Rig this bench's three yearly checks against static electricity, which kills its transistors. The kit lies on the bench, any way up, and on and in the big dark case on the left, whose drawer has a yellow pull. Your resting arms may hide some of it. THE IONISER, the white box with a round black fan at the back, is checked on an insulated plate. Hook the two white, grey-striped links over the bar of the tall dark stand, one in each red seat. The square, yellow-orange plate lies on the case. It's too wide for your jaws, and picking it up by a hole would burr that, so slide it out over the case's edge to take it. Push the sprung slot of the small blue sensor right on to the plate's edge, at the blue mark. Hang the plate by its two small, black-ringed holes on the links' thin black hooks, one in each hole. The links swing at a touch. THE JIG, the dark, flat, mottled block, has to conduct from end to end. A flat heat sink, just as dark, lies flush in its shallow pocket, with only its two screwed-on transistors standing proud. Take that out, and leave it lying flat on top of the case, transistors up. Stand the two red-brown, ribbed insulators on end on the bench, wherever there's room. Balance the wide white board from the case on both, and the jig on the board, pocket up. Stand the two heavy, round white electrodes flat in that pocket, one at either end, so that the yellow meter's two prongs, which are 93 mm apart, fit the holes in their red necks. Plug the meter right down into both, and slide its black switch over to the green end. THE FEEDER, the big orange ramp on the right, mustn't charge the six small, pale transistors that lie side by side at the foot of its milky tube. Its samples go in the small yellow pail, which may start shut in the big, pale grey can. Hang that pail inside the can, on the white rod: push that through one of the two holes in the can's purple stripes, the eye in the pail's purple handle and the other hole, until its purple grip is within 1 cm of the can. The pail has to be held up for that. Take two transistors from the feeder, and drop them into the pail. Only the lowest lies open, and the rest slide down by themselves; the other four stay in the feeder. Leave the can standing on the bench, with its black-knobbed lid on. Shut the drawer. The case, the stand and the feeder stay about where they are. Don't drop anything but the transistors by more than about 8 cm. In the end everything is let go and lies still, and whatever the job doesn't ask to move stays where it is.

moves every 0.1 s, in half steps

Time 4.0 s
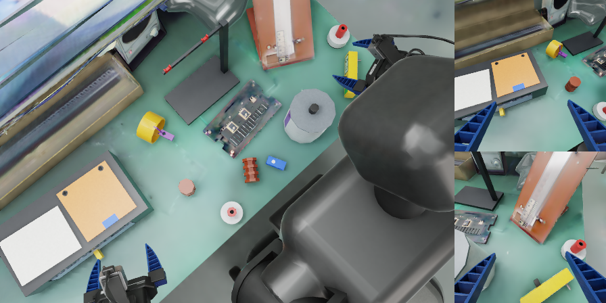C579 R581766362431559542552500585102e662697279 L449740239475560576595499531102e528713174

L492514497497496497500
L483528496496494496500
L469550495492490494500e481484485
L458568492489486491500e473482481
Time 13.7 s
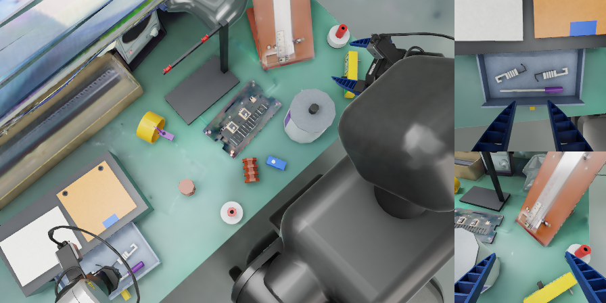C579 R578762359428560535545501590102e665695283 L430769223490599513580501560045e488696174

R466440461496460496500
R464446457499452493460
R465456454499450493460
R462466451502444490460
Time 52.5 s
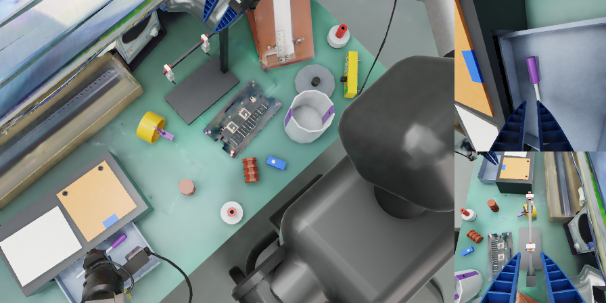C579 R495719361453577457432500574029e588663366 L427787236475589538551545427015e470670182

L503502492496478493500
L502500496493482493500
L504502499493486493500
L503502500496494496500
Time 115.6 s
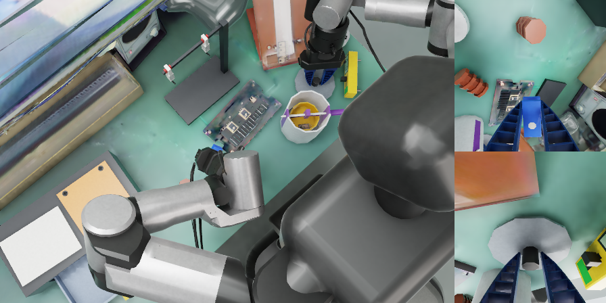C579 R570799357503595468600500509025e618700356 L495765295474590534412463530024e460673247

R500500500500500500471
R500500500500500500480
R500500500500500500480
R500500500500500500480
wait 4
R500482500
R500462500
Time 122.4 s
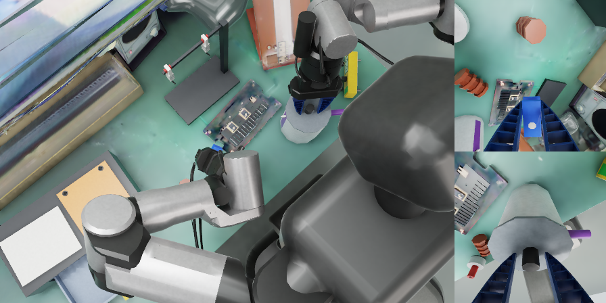C579 R558767326503595469600500510042e619693360 L495765295474590534412463530024e460673247

hold
R500484506
R499466511
R489450515499504501500
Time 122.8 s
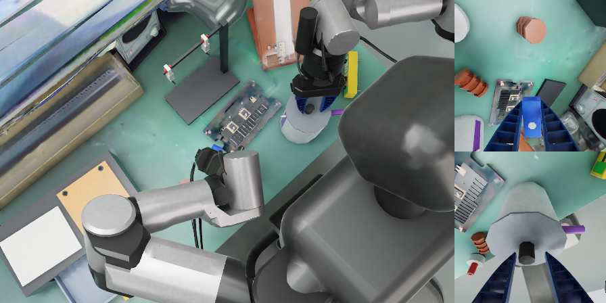C579 R559763326504594467600499509042e619691360 L495765295474590534412463530024e460673247

R481442514496506501500
R470448502489516496500
R460454490483524493500
R441452475474534491500
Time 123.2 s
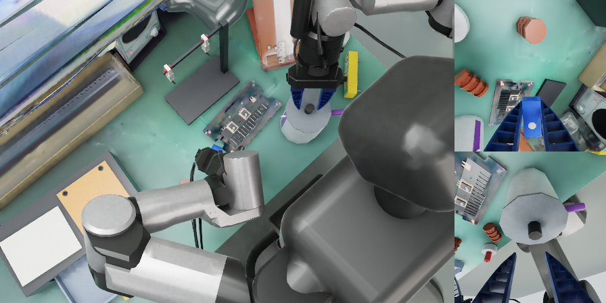C579 R553753324503590456600494494042e616689362 L495765295474590534412463530024e460673247

R427446466467544489500
R420458464464550486492e462510499
R419470465461550483492e463518495
R420484469463550479495
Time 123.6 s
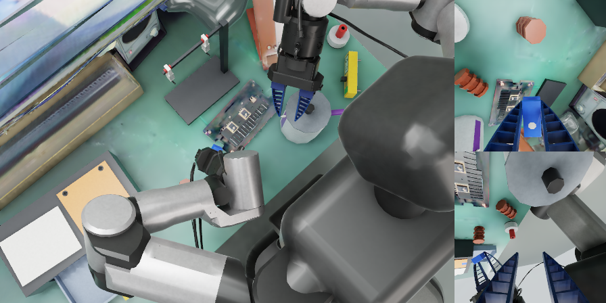C579 R538746316493575434589476463035e609693361 L495765295474590534412463530024e460673247

R417490469465550478500
R417492472465550475500
R419496475463550474500
R419508478465550472500
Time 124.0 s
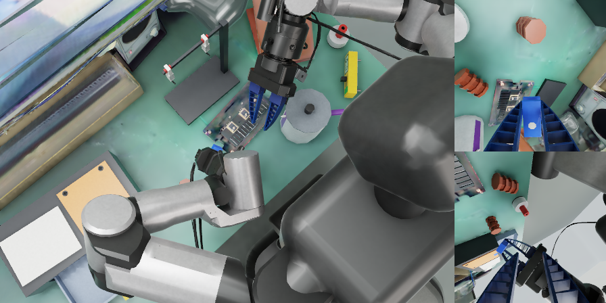C579 R521744310478558422564448443035e603700357 L495765295474590534412463530024e460673247

R423520480465550469500
R429534483469546471500
R434544486472542474500e480546462
R448542490476534479500e483542462
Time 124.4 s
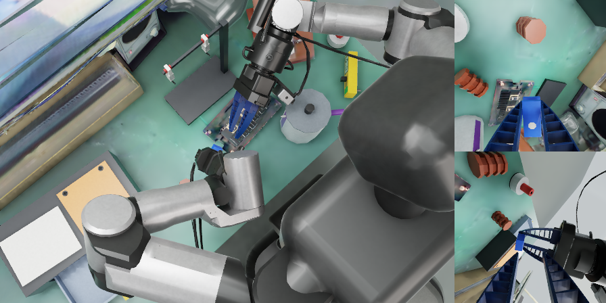C579 R507751307463548420531426441035e599707351 L495765295474590534412463530024e460673247

R455534492480530483500
R466526498487520488500
R479518497491512492500
R487508498496508496500
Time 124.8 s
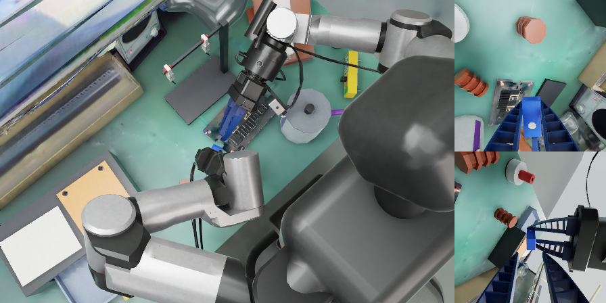C579 R501756307455544422517419445035e597711347 L495765295474590534412463530024e460673247

R496502496
hold
hold
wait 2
R494508487
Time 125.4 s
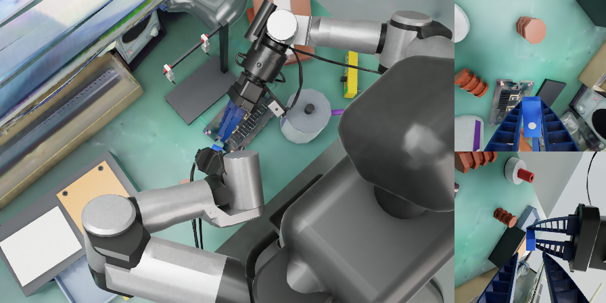C579 R500757306455544422516418444035e597711347 L495765295474590534412463530024e460673247

R487514474
R481518461
R480520459
R485516468
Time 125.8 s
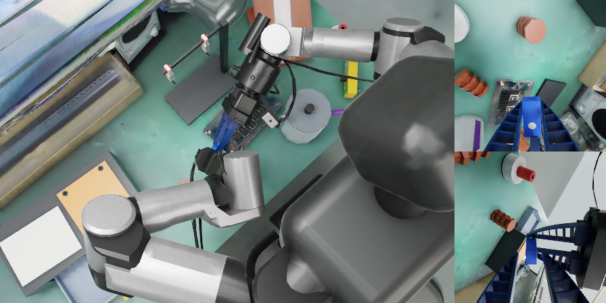C579 R497760300455544422516419444035e594713344 L495765295474590534412463530024e460673247

R490510477
R495506488
R498502494
R499502499499500499466
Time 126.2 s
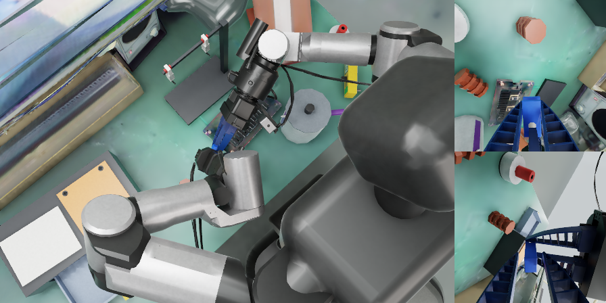C579 R496761298455544422516418445027e593714343 L495765295474590534412463530024e460673247

R499500499499500499466
R499498499499498501480
R499498499500498500486
R499498499500500500486
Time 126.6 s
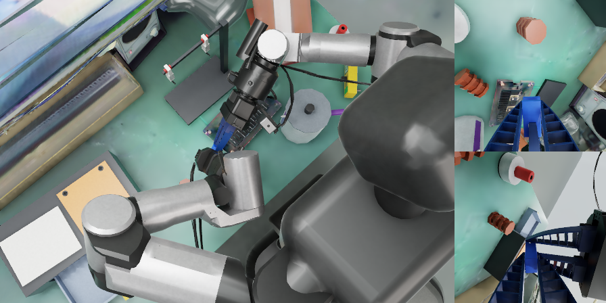C579 R496761298455543422516418445015e593714343 L495765295474590533412463530024e460673247

R497498500501500501486
hold
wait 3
L501500501500500500518
L501500501500500500518
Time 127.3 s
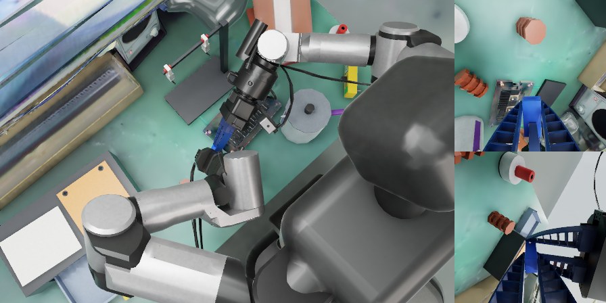C579 R496761297455544422516418445015e593714343 L495765295473590533412463530032e460673247

L501500501500500500514
hold
hold
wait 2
L505484493
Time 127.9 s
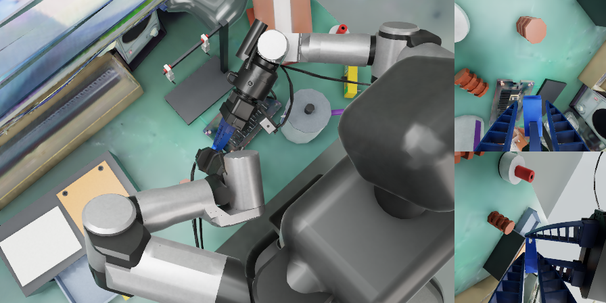C579 R496761297455544422516418445015e593714343 L495764295473590533412463530040e460672247

L509466486
R507498517495506494490 L514450480500500497500
R513496536492512488490 L516442475499498496500
R528494571487524482490 L507458475492490491500
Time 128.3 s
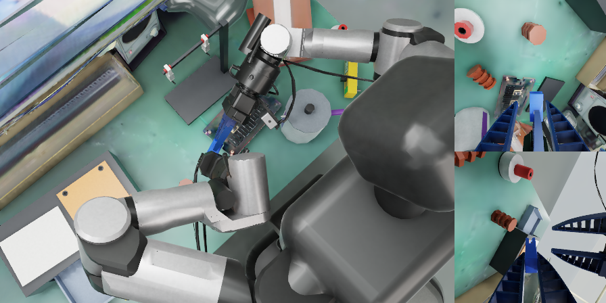C579 R497760303452543423508415448015e596713345 L498755290475592530410467528040e459666246

R541492589480534475490 L500474476491484487500e495448483
R557498607481540469490 L491492465482474476500e491446460
R565498613481542469490 L483504456472468469500
R575502612482542468490e586486507 L474506456470458463500
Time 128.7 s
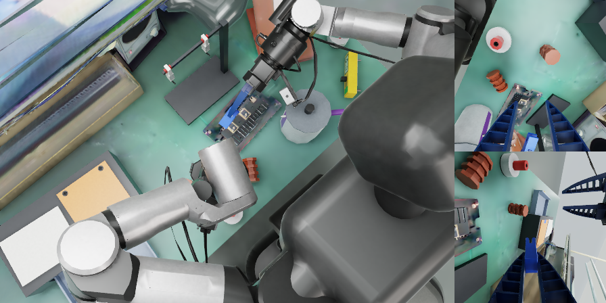C579 R508758325441544432476410463015e611709349 L497754282491599510402489514040e457658238

R581504607482540468490e584484501 L476506452467454460500
R589504600483540469490 L477508456469450458500
R596506599486540469490 L481512461470448457500
R602506591486538469490 L484514466474448456500
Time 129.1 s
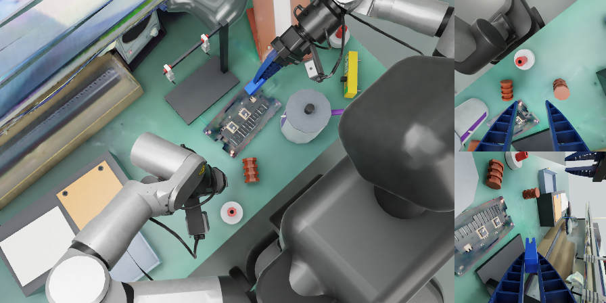C579 R525758346434551445448416484015e627703350 L494756273523597489405520478040e456658226

R605504586486538469490 L486514472477446456500e497538457
R603504577489536472490e574460488 L488516481481444458500e498544462
R599504567490534474490e566462484 L492518488483442456500
R586504552491528478490 L493520493484442458500
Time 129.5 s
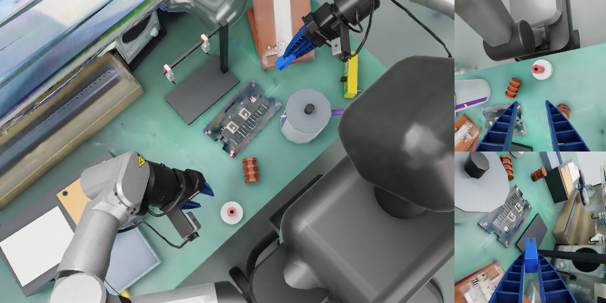C579 R544758361432560458432427506015e641694349 L492758270557582494432542440040e456665219

R571502544494522481490 L493520495486442459500
R551502530497516487490 L495518494486442459500
R536502519498512491490 L496520493486440459500
R521504506498506494490 L491518484487440461500
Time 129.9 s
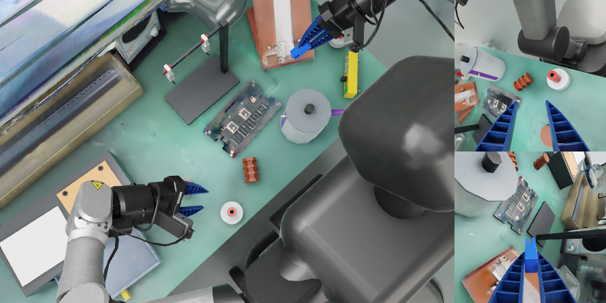C579 R552757367433564463427433515015e646689349 L491761270577562517478550416040e457674213

R511504501 L485516474488440462500e518544444
R506504498 L473514457488436465500e523532429
R506504498 L466512447488434468500
R506504498 L456510426487434474500
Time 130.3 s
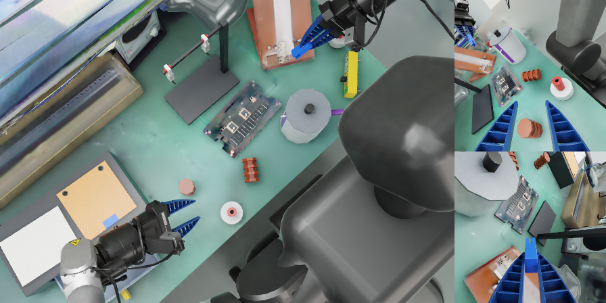C579 R553757367433565464427433516015e646688349 L485762263574545549531543415040e462679200

R506504498 L451506418487432477500
R504502499 L445504404486432478500
L442502401486432478500
L442506401484432479500
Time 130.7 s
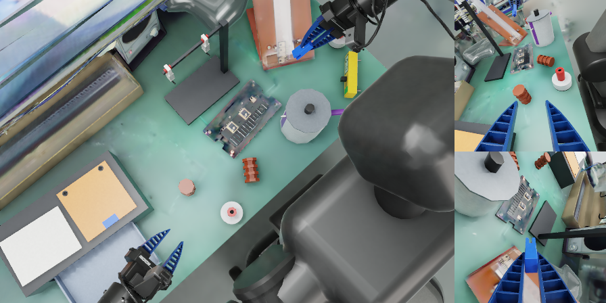C579 R553758367433565464427434516016e646688349 L473762246549540578574528439040e468676187

L445510402486432481500e539488442
L448520405481432482500e539490447
L449528409478432482500
L451538420478434482500
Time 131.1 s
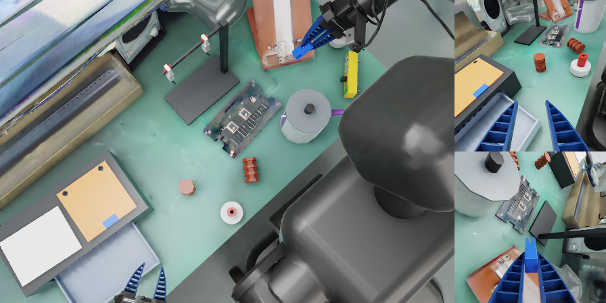C579 R553758367433565464427434516016e646688349 L460766228511546588598512481040e474673178

L452548425476434481500
L456558432471436483500
L457564436471438483500
L462562445473442484500
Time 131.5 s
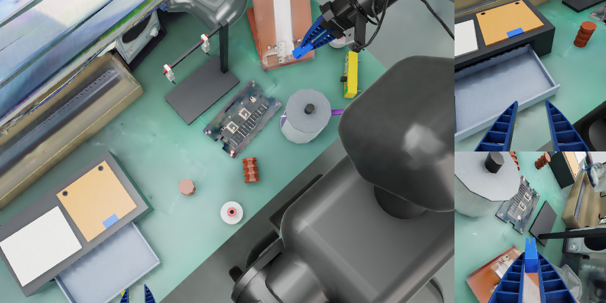C579 R553758367433565464427434516016e646688349 L449779215478563574596501528040e477671175

L465560451474444486500
L471548461479456489500
L478540469485464489500
L481538487488474492500e509512492
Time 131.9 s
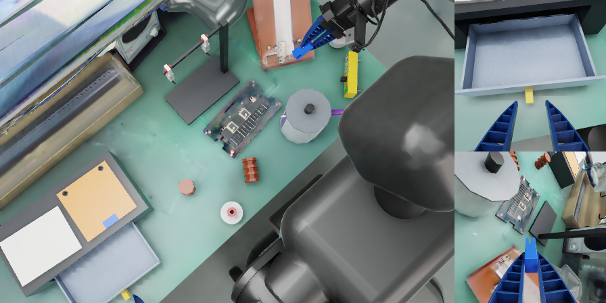C579 R553758367433565463427434516016e646688349 L442789207463575554583500556040e477671175

L483536505492484494500e512520492
L479530519497492497500
L477528523
L475514532
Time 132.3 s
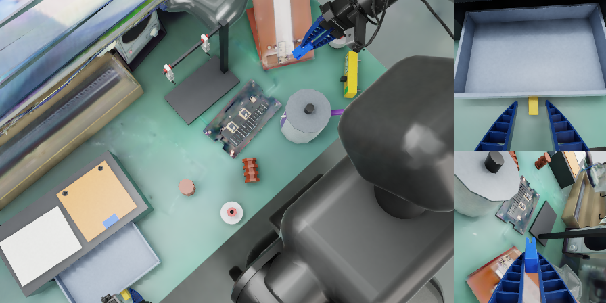C579 R553758367433565464427434516016e646688349 L438795210462578550580500560040e478676174

L474502537
L467498545
L456494562
L446488577507500505500
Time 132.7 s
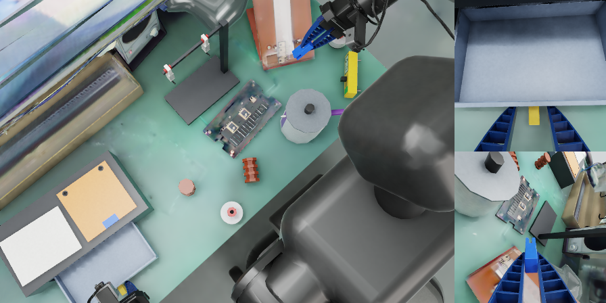C579 R553758367433565463427434516016e646688349 L434797216463580548580500561040e476678177

L442486583508502506500
L444486582507502505500
L445484580507500505500
L449484575507500505500
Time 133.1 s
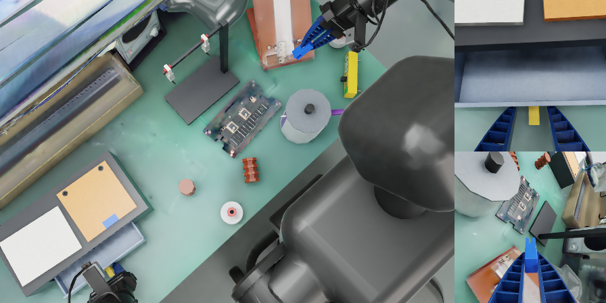C579 R553758367433565463427434516016e646688349 L425797227463580548579500561040e474681180

L453484571507502505500
L461482558507502505500
L470482548507502505500
L473482542507500505500
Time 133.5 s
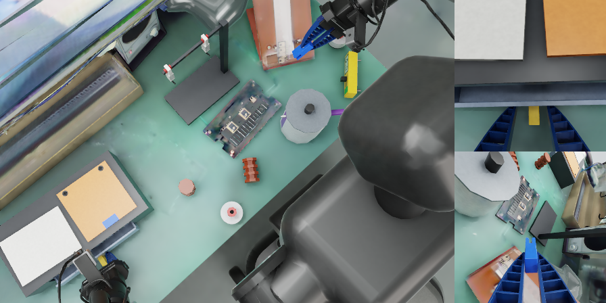C579 R553758367433565463427434516016e646688349 L420797233463580548580501560040e472683183

L473480542507500505500
L485482529508500503500
L495484515508502503500
L495486512505502503500
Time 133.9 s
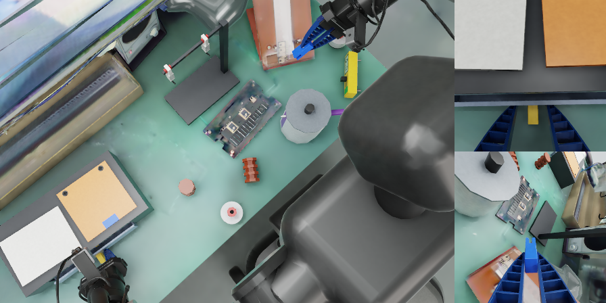C579 R553758367433565463427434516016e646688349 L420797235463579549580500561040e472683183

L494490511e509504492
L492490512e509506492
L492490512
L494490511
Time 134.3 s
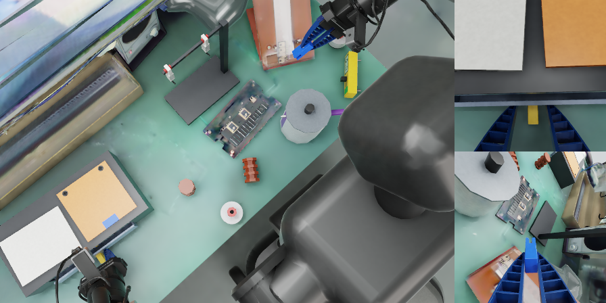C579 R553758367433565463427434516016e646688349 L420797235463579549580500560040e473684182

L494490511
L495490512
L494492511
L494492511
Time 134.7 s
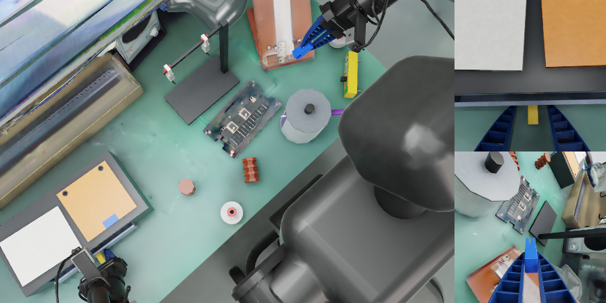C579 R553758367433565463427434516016e646688349 L420796235463579549580500561040e473684182

L494492511
L494492511
L494492511
L494492511
L490490516
L487488522
L484488525
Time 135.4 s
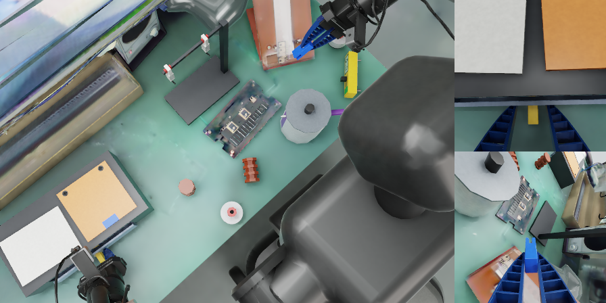C579 R553758367433565463427434516016e646688349 L419796236463579549580500561040e473684183

L481486527
L483484529
L483482529504502504500
L489486518505500503500
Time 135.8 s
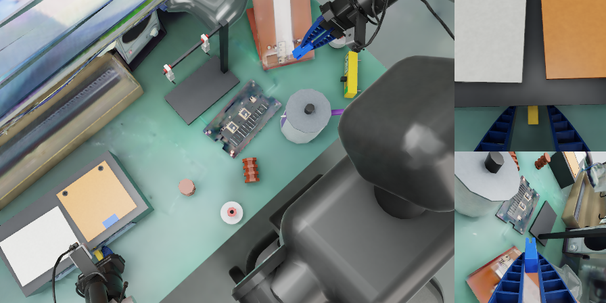C579 R553758367433565463427434516016e646688349 L418796237463580548580500560040e472684183

L497488508507500505500
L500490503507502505500
L504496496
L503500497
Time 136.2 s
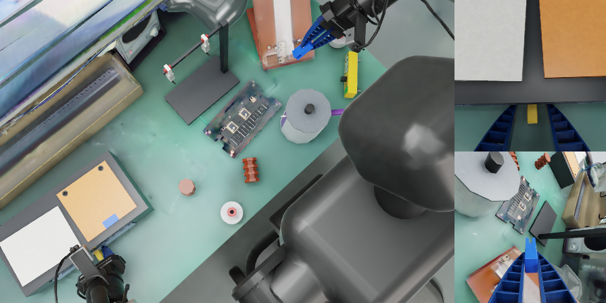C579 R553758367433565463427434516016e646688349 L418795237462577551580500560040e473684183

hold
hold
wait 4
L497498505
L492494512
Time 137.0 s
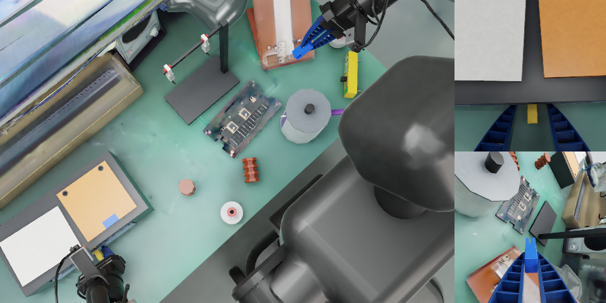C579 R553758367433565463427434516016e646688349 L418795237462577551580500560040e473684183

L486492518
L483488526
L480484528
L478480533
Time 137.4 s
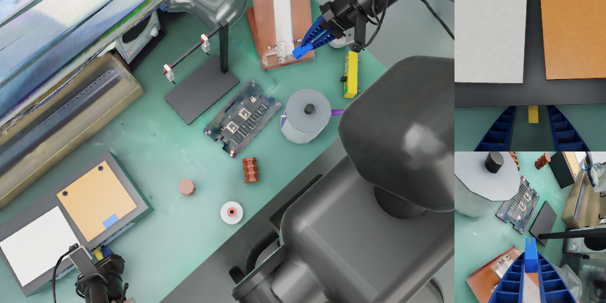C579 R553758367433565463427434516016e646688349 L418796237463579549580500560040e472684184

L500500500500500500500
L500500500
L503502497
L504502496
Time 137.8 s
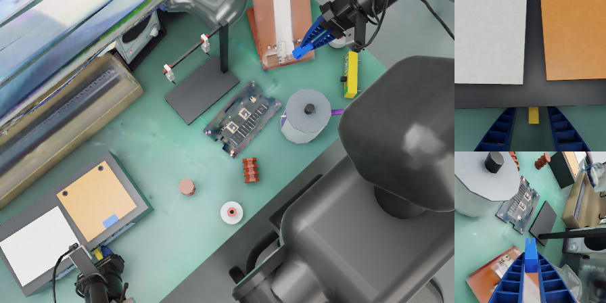C579 R553758367433565463427434516016e646688349 L418796237462578550580501560040e472684184

L503500497
hold
L503502497
L509488489
L515472481
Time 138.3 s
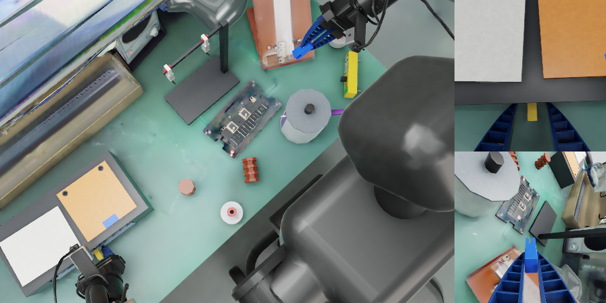C579 R553758367433565463427434516016e646688349 L419794236462578550580500560040e473682182

L517466480497498497500
L518468484496498496500
L518466490497498497500
L518466490497496497500e544496456
